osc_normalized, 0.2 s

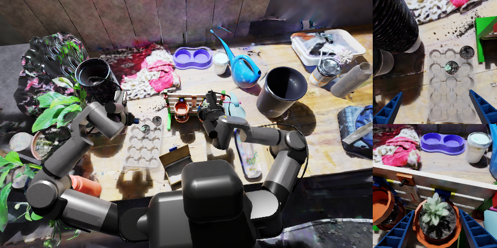R 499 -101 215, 76 10 -64, 13 -99 0, 66. L 436 282 284, 46 2 -89, -13 -99 -9, 92. Camera 19 30 1137, 39 -2 -92, -9 -100 -2

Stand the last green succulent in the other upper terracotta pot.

[-0.146, -0.027, 0.102, 0.001, 0.011, -0.008, -0.35, 0.048, -0.076, -0.269, 0.036, -0.063, 0.223, -0.81]
